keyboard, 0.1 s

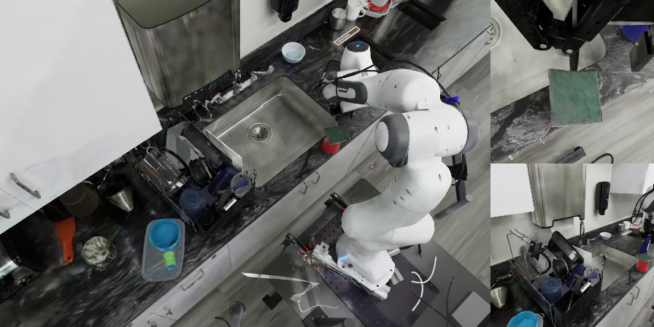R 396 1161 807, 10 99 -11, 98 -8 21, 56. Camera 1491, 0 89 46, 100 0 0

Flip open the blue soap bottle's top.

> d8 r19 w13 i3 e3 x9
